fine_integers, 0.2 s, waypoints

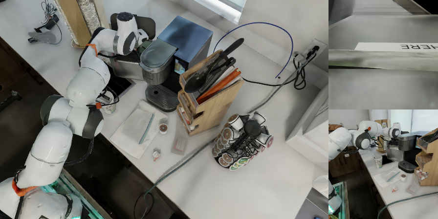R 767 268 77, 7 4 -100, -50 87 0, 33. Camera 263 -377 1056, 35 30 -89, 65 -76 0
76666,26779,7728,-7875,29569,310,3300

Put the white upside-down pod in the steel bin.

76666,26779,7928,-8006,29542,316,4918
